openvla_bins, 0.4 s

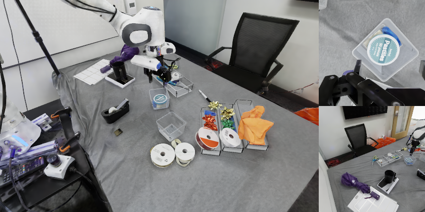R -8 -108 835, 6 75 66, -80 -36 48, 87. Camera 620, -6 -74 -67

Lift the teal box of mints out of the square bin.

128 128 128 128 128 127 253
